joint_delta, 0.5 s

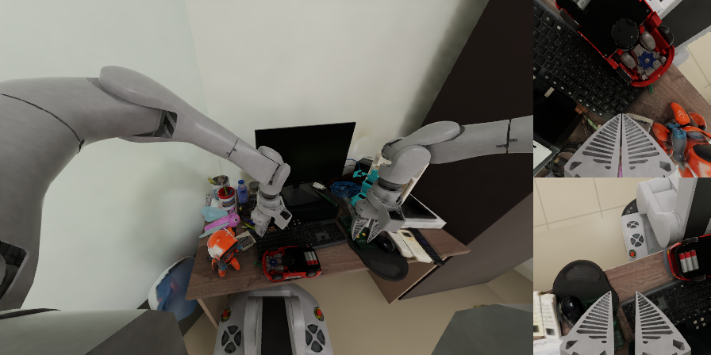R joints 69 -72 -159 -115 -18 40 58, 230 -329 148, 0 0 -100, 20 98 0, 39. L joints -35 16 124 -110 -27 46 -54, 289 50 93, 8 15 -99, -77 63 3, 0. Base. Camera -117 25 645, 84 0 -54, -1 -100 -1

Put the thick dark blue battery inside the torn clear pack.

R500500500500500500500501 L535509501576471566510521 B500500500
